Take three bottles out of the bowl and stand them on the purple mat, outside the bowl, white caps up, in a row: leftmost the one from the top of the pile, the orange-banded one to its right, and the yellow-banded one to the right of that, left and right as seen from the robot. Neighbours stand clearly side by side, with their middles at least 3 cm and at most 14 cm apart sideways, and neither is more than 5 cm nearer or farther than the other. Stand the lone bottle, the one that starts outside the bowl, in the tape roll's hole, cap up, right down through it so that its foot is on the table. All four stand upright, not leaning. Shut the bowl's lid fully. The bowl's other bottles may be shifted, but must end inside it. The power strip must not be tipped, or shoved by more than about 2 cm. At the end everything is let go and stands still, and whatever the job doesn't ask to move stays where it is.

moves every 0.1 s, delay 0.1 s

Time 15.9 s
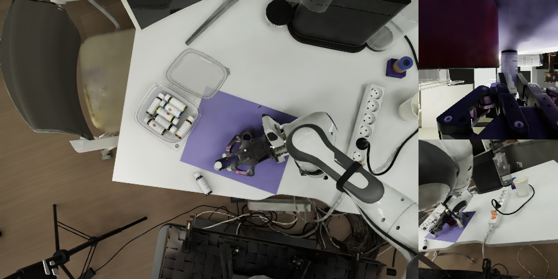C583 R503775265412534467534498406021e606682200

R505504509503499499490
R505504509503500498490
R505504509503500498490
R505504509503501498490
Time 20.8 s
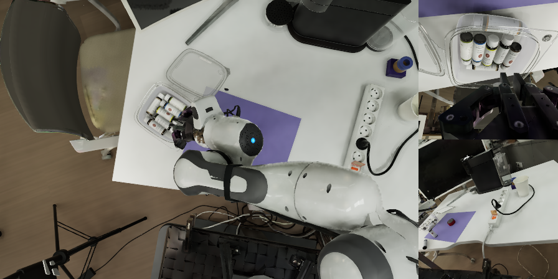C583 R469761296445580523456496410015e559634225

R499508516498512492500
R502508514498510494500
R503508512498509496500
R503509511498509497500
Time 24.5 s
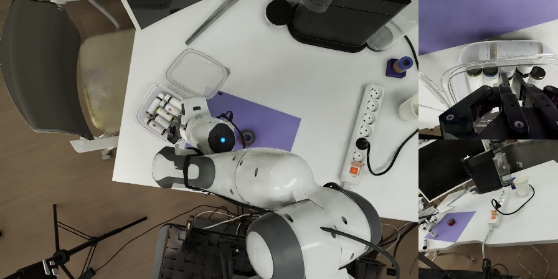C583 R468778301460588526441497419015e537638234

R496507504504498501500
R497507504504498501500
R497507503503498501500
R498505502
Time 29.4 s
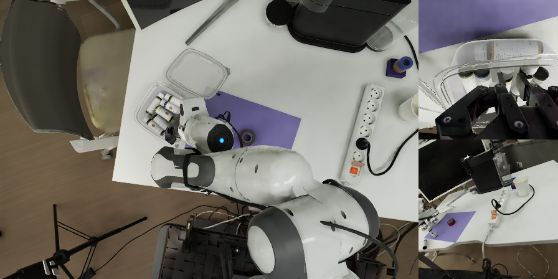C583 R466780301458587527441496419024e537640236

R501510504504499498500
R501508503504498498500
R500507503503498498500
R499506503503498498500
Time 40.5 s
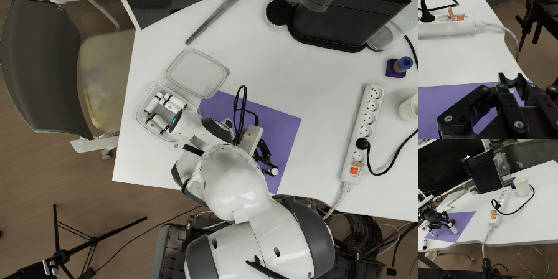C583 R544769260579550464458500409021e514632228

R502502499
R502502499
R502502499
R502502499
R502502499
R502502499
R501501499
R501502499
R501501499500500500522
R501501499500500500522
R501501499500500500522
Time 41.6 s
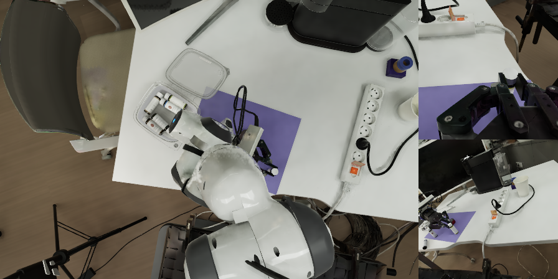C583 R545769260579549464458500409025e514633228

R500500500500500501513
R493477503
R487455506
R484449506497497507500
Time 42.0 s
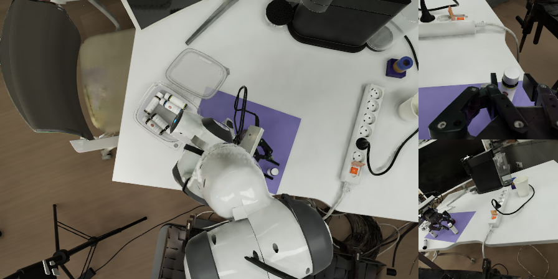C583 R545770260579549464458501409043e514633228

R482449503493494513500
R479458500490492518500
R478466497487491521500
R474475499487490523500
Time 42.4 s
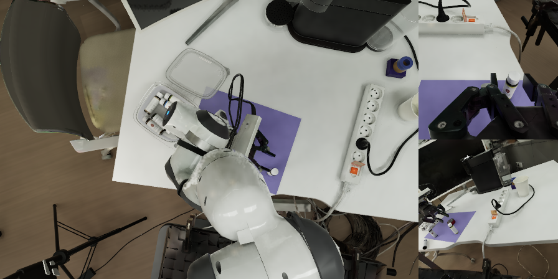C583 R540759266577555467465493407043e516626222

R470481502487490525500
R465484505487490525488
R461486508487489525488
R457488513487489525491
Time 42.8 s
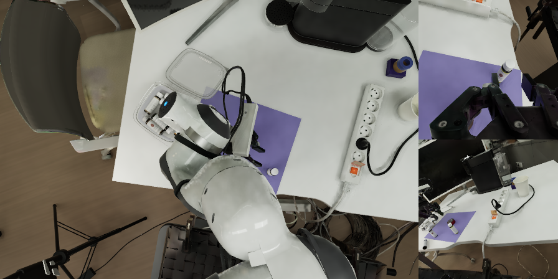C583 R532755269567567468478476405035e518621217

R454489516487489524500
R464491512490492519500
R463494513490492518500
R460497515489492519500
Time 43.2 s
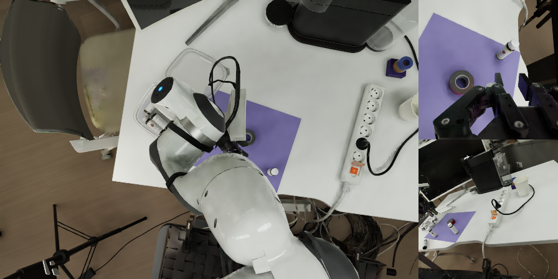C583 R521753275556576467494465407030e519621216

R464499512490493517500
R461501515490493518500
R459502516489492520500
R463501513489493517500
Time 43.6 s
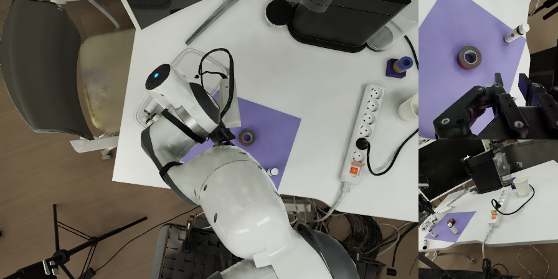C583 R511753280548581466507458409030e519622219

R461501516489492518500
R457502516488491520500
R463500512489493517500
R461500513488492518500
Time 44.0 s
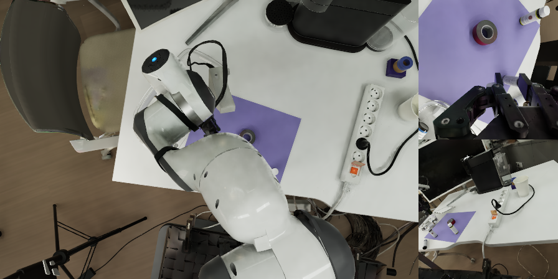C583 R501755286537586464521455413030e519627223

R458501514486491520500
R465500510488493517500
R464502512487492518500
R462503513487490520500
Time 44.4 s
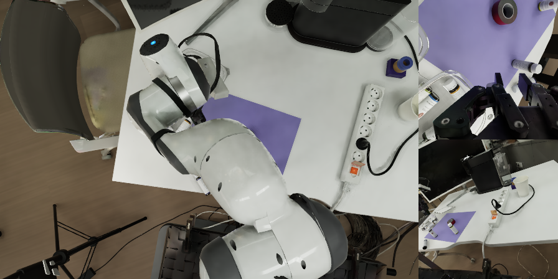C583 R492757291528587460534452419030e520632229

R460505513485489523500
R461506513485489524500
R470503508488492520500
R474504507488492520500
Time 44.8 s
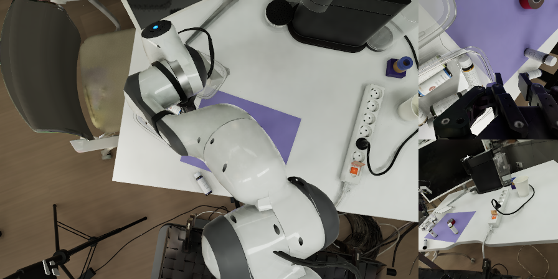C583 R484760296517587453550452428030e520641235

R476502504488491520500
R478500503489492519500
R481500501490493516500
R484500499492495514500
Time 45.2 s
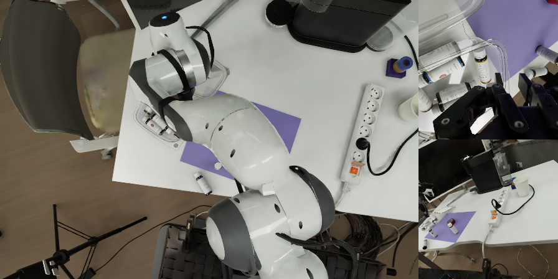C583 R480764298509585448561454436030e522648240

R486499498493496512500
R486498497493496511500
R487497496493496511500
R487497496494496511500
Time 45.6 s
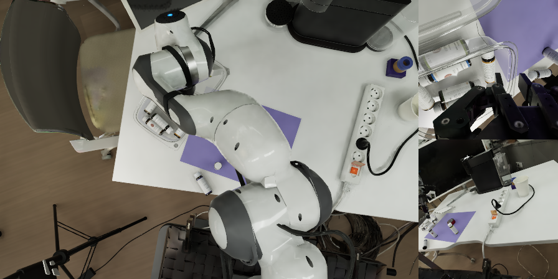C583 R479768299505583445566456439030e523653242

R488495496494497510500
R489492496495497508500
R489489496496498507500
R489487496496498506500
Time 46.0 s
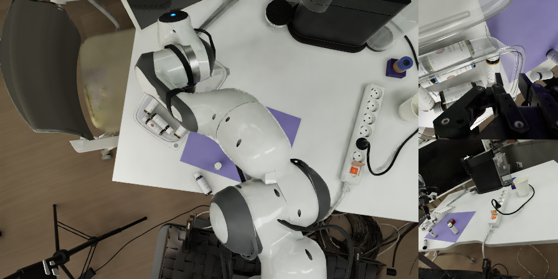C583 R479770299503582443569457442030e523656243

R490487495496498506500
R490487495496498506500
R492490496497499505500
R496493498498500503500
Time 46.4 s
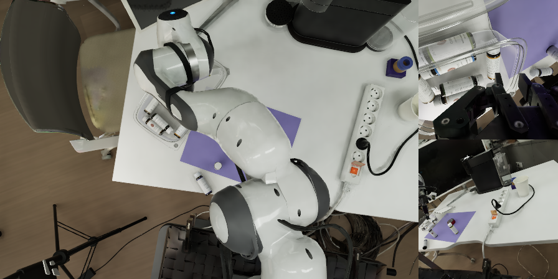C583 R477768298501581442571458443030e523656244

R499497499
hold
hold
hold
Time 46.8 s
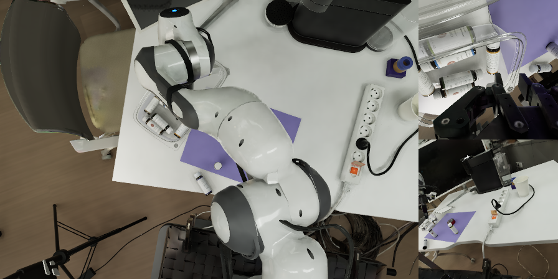C583 R476767298499580440572459444030e523657244

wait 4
R499513503500499500500
R499523506
R498529508
R500531507
R502528506502498499500
R504524506503497498500
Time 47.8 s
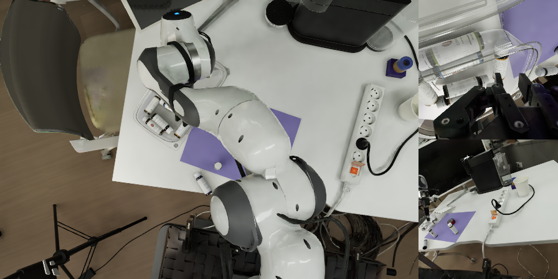C583 R475774298497579438572459444030e523662245

R504520506504497498500
R503517506504497498500
R502516506504497497500
R503513506505497497500
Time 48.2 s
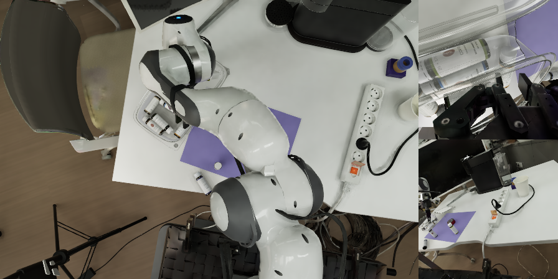C583 R475778297497578437573459445030e523665246

R502513505505497497500
R503513503505498497500
R504512502504498497500
R505511502504498497500
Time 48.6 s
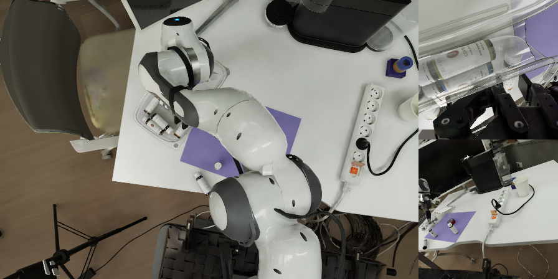C583 R474780297497578438573459445030e523666246

R505509502504498497500
R505508503504498497500
R506507503504498497500
R506507503504498497500
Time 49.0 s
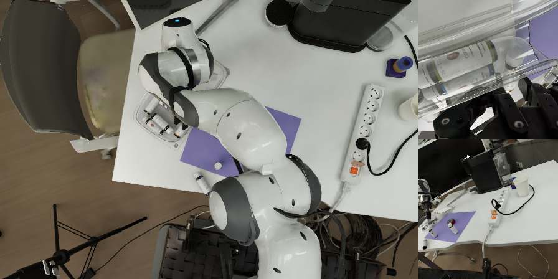C583 R474781297496578438573459445030e523666247

R505506502504498497500
R504504501503498497500
R503500500502499498500
R503499500
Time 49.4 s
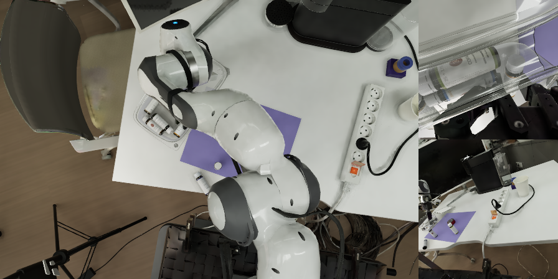C583 R474782297499580440573460445030e522666246

R503499500
R503499500
R502499500
hold
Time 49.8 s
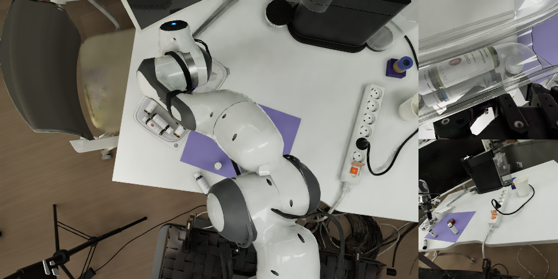C583 R475782297500581441573460445030e522665246

hold
hold
hold
R500499500500500500470
R500499500500500500470
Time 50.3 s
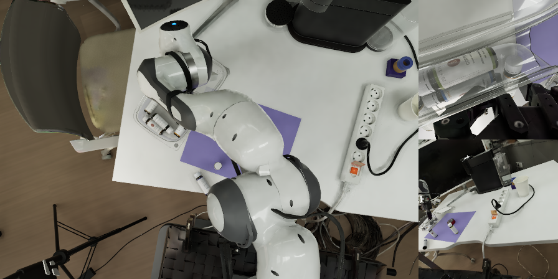C583 R475782297500581441573459445029e522665246

R500499500499500500474
R499499500499500500479
R498499500499500500479
R498499500499500501479
R498499500
R498499500
R498499500
R498499500
R498499499
R498499499
R498496499
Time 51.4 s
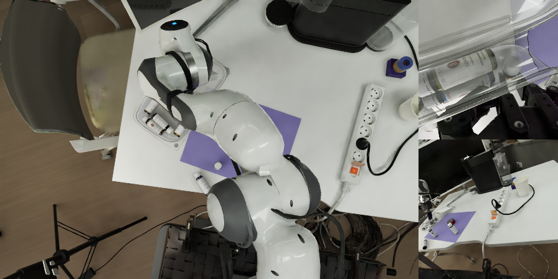C583 R476782298500581441573459445022e522665246

R498494500
R497478501
R496462502
R495448502
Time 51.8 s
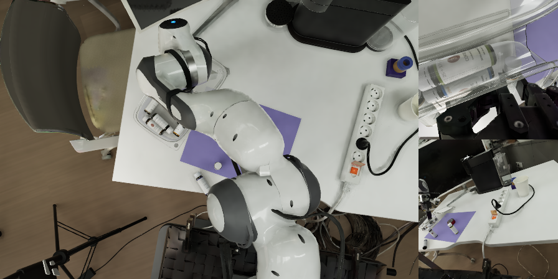C583 R475780298500580440573459445022e522664246

R495439502
R496454500
R498472498
R499489495
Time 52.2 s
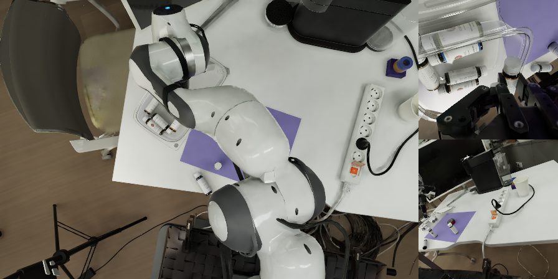C583 R474765300501581441574460446022e522658244

R499498493
R499500493
R499500495
R500499497
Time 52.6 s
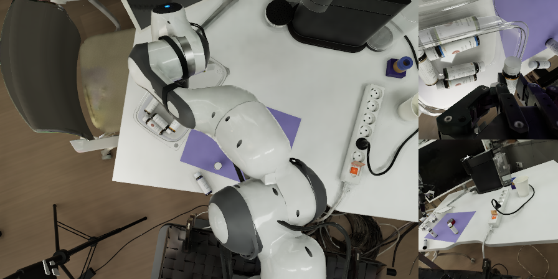C583 R474764299500580440573459446022e522657244

hold
hold
R500498501
hold
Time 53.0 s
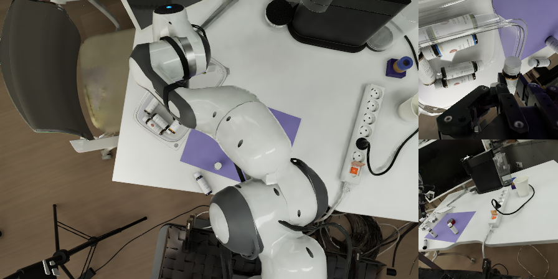C583 R474763298500580439573459445022e523657244

hold
R500502502
R500502502
R500502501
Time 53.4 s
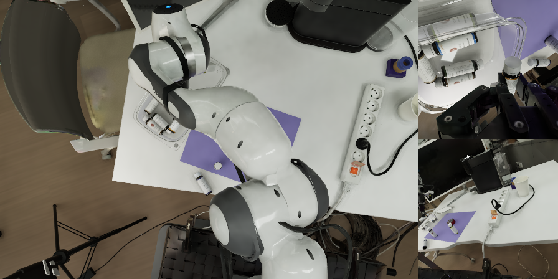C583 R473763298500580440573459445022e523656243

hold
hold
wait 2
R506494497498506494490
R512488493496511488490
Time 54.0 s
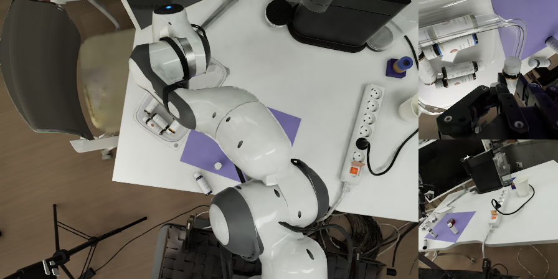C583 R474763298500580440572459444022e523656243

R518483488495515484490
R522478484493517481490
R523477482492517480490
R524477481492517479490
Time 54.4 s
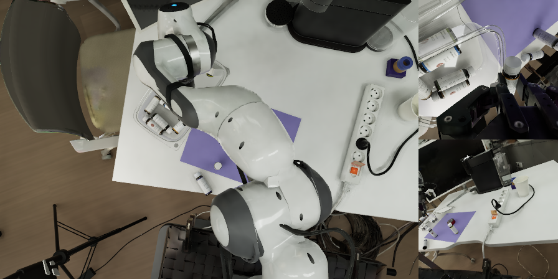C583 R478760296501578437556447436022e523654243

R524478480492517479490
R524479480492518480490
R524480479492518480490
R525481479492518480490
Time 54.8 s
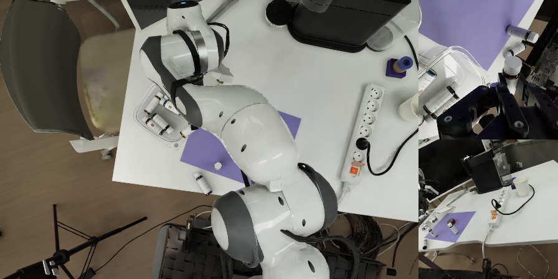C583 R485755292502572431531434432022e524651241

R525482478492518480490
R525482478491518480490
R525483478491518480490
R525484478491518480490
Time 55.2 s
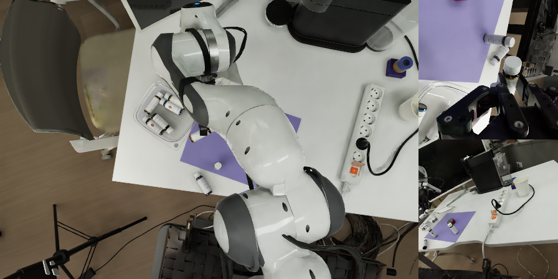C583 R493751287502567426503426433021e525648240

R524486478492518480490
R524486478491518480490
R524488478491518480490
R523489478491518480490
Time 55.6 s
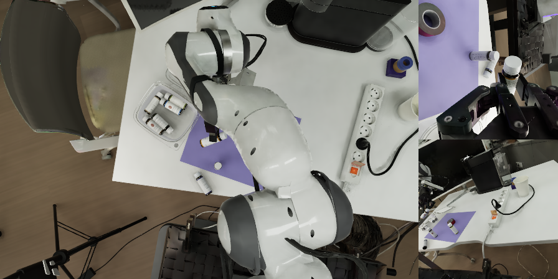C583 R500749282499561421476423441021e527645239

R523491479491518480490
R522491479491518480490
R521493480491518481490
R520494480491518481490
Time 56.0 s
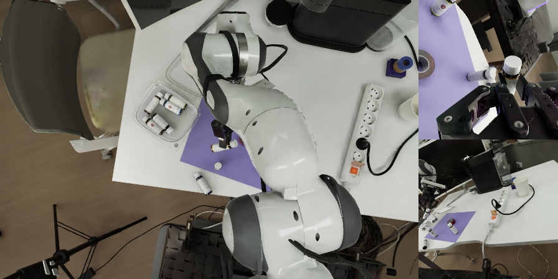C583 R508748277495556417450427453021e529644238

R519495480491518481490
R518497481491518480490
R517499481491518480490
R516501483491518480490
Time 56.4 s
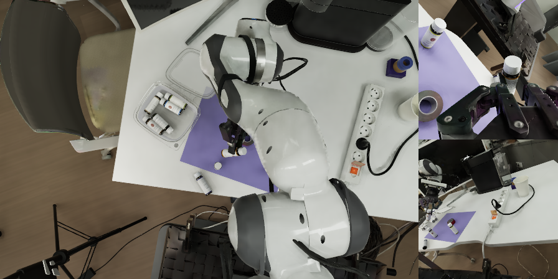C583 R514749273488552415429436471021e531643237

R514503484491518480490
R513506485492518481490
R511509487492518481490
R510512488492518480490
